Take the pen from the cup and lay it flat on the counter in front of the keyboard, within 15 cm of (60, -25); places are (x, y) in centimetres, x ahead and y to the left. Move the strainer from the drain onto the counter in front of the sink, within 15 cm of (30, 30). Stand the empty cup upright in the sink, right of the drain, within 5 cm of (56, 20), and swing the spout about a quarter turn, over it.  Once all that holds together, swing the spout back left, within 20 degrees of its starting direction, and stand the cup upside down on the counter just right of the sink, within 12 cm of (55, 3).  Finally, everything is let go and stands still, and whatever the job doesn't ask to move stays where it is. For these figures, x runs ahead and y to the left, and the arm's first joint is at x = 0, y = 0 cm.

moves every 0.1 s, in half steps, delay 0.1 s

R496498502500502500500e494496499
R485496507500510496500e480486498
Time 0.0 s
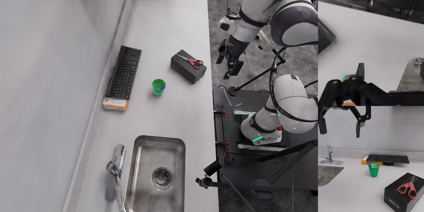C563 R566648364490599487515489402082e686592336

R469492513501520492500e454468494
R446488523501532488500e423450491
R419486531501542484500e384434489
R394490536500552480500e350422488
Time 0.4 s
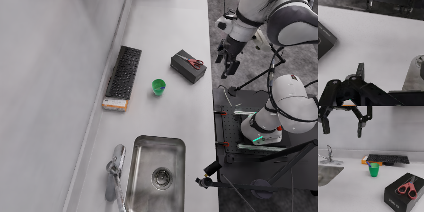C563 R563648366492599488505489401082e682589336

R372502538500558476500e318420493
R352518541501562472500e291426501
R338536541499564472500e272442511
R330554539497566472500e261460522
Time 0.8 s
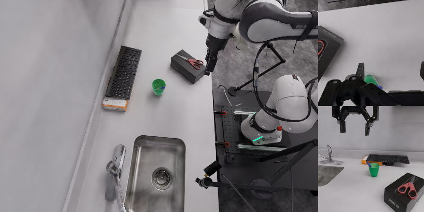C563 R549649370499600490477490403082e662580335

R328574536495566471500e260484532
R332590533495564471500e267506541
R339600529494560473500e281526548
R351604524492556477500e302540552
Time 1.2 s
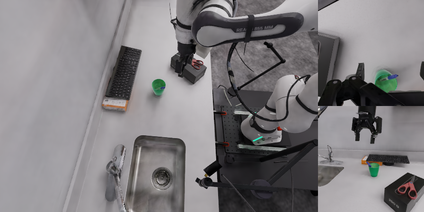C563 R527661374509599488446495416082e632577338

R368602518492550479500e328550553
R388590514492544483500e359554547
R411570512493536487500e390548540
R433542508495526493500e427536529
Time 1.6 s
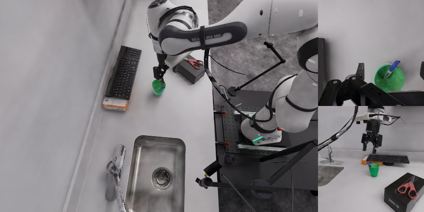C563 R511678376517597482428500431082e609582344

R455516504496516498500e458522518
R470496501498510500500
R480486498498508502500
R486484497498506502500
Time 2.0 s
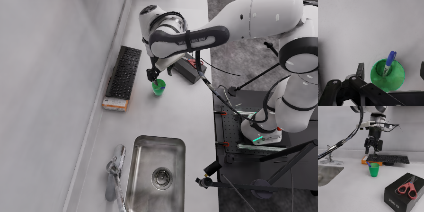C563 R506683377518596480423501436082e601586347

R490488495498506502500
R492490495
R494492495
R496494498
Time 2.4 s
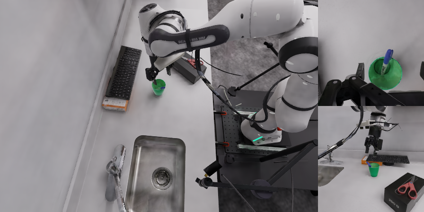C563 R505682377517596479422500437082e601586347

R498496498
hold
hold
hold
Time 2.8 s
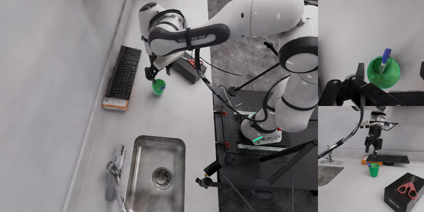C563 R504681377516596479422500438082e601586347

hold
hold
hold
hold
R500500500500498500460
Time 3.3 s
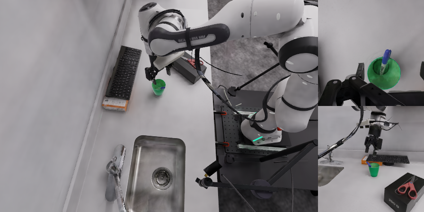C563 R504681377517596479422500438082e601586347

R500500500500498500460
R502518496500504500460
R505536492500508500465
R509554489500512500474
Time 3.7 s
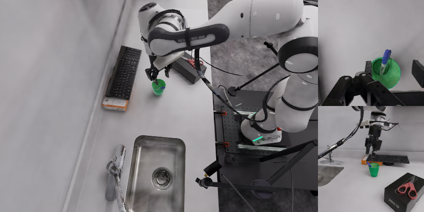C563 R504682376517596478421500438058e601586347

R509568485500516500483
R509568487502516502492
R509562487502514504500
R507546489504512504500
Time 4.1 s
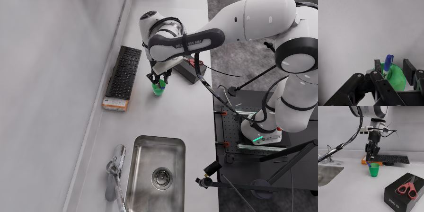C563 R505690375518595476417501444036e599587348

R507532491503508506500
R505518494503506506500
R503510494503504506500
R502506496503502506500
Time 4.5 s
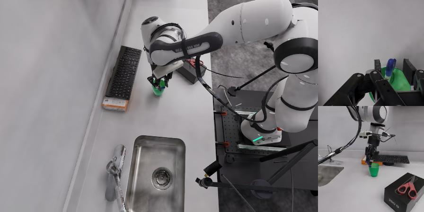C563 R506695374517595475415501447036e599587348

R502504496503502506500
R504504496504502504500
R504504496504502504500
R506504497504502504463
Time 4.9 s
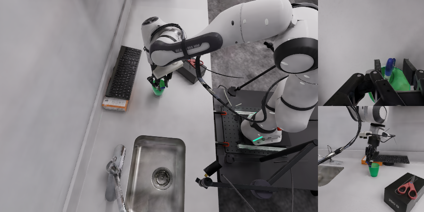C563 R505695374516596475415501447036e599587348

R507500495502500504463
R507496495502500502466
R504494496500500500475
R502496500500500500484
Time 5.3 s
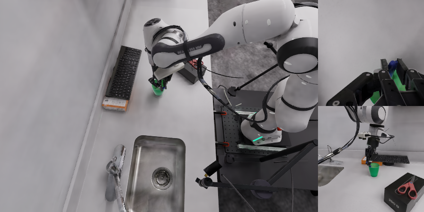C563 R506696373515596476415500448015e600586347

R500498502500500500486
R500502504500500500486
R500502504500500500486
R498502504
R498502504
hold
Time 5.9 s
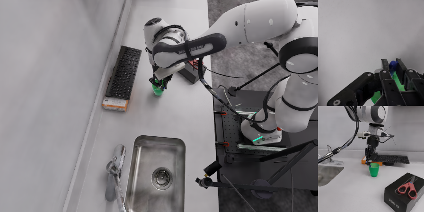C563 R507695373514596476415500448014e601586347

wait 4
R501476494504500502490
R505452488510500505490
R514406477517500510490
R525368470525500514490
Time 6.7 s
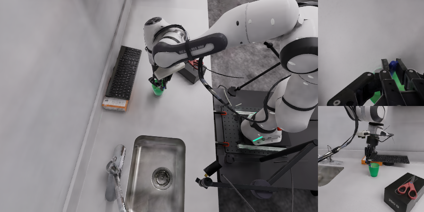C563 R505693372513597478415499448014e603585346

R535356487536500519490
R544360504544500522490
R539428556550500527490
R529496599552502527490
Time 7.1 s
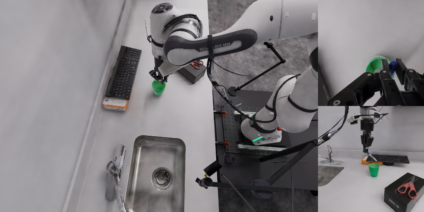C563 R506673371502600493415498447014e616579341

R522554631552502527490
R515586646550502525490
R511600646548500524490
R507602639546500524490
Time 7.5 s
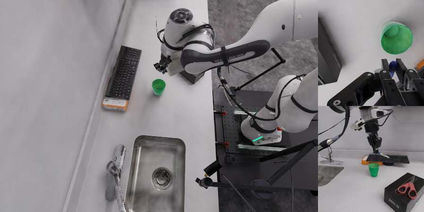C563 R507677390487597519414498448014e623578339

R503612617542498522490
R499622596538498520490
R496624568531498517490
R491622549525498514490
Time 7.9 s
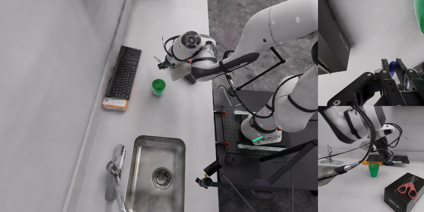C563 R508693408476588541414500448014e617579344

R489606533517498510490
R487590527513498507490
R480570524510498505490
R476560520508498505490
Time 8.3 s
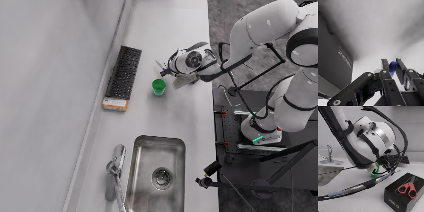C563 R510710412471583548415500448014e608583350

R474546518506498503490
R476536516
R479520514
R481510512
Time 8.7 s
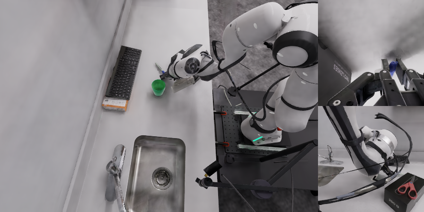C563 R509717413471582549414500449014e602586352

R483502512
R485500511
R487500511
R487500511
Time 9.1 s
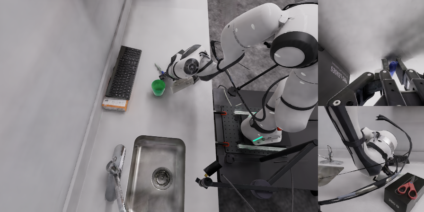C563 R509717413471582549414500449014e601587352

R489502509
R491502507
R496504504
hold
